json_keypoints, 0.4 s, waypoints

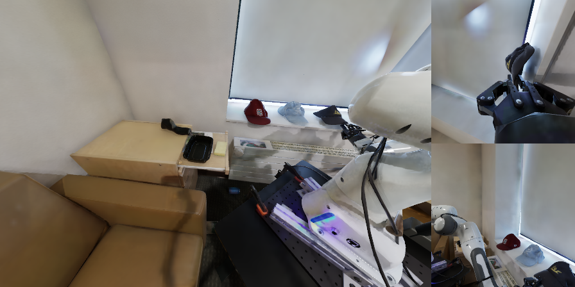R 189 -782 97, 83 -49 26, 16 -23 -96, 20. Camera 72 400 480, 63 -45 -63, -54 -84 5
{"arm": {"points": [89.5, -723.5, 66.1, 186.1, -777.8, 116.4, 192.6, -787.1, 77.8]}}

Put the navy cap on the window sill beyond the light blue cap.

{"arm": {"points": [89.4, -722.6, 66.5, 181.3, -770.9, 144.4, 196.7, -793.5, 49.2]}}
